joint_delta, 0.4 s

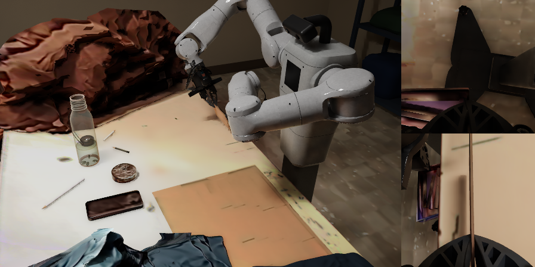R joints -105 36 72 -111 53 -7 71, 215 -326 95, -36 39 -85, 93 11 -34, 2. L joints 16 -106 12 -96 -8 29 -69, 73 -203 -8, -30 -10 -95, -18 98 -5, 2. Camera 631 957 789, -23 -82 -52, -96 27 0

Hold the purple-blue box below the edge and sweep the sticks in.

R611536402453482494440498 L487502483486493512488498
